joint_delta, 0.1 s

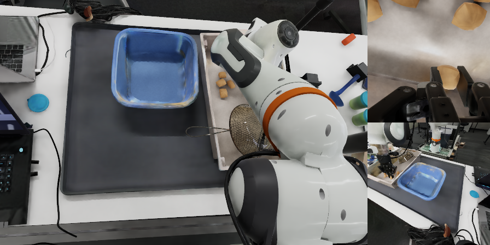R joints -4 39 -5 -96 26 151 -52, 739 -99 58, 29 12 -95, -36 93 1, 21. Camera 299 200 855, 23 -16 -96, -3 -99 16

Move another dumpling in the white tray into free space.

R539532469527503538605499
